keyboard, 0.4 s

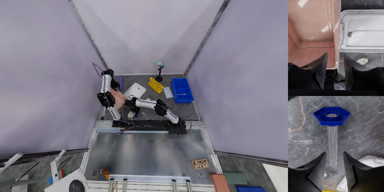R -116 901 317, -6 99 -14, -93 -1 38, 37. L -329 761 513, -6 100 6, 63 0 77, 33. Camera 955, -3 87 49, 100 4 0

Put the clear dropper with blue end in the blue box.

R> f23 s1 L> x1
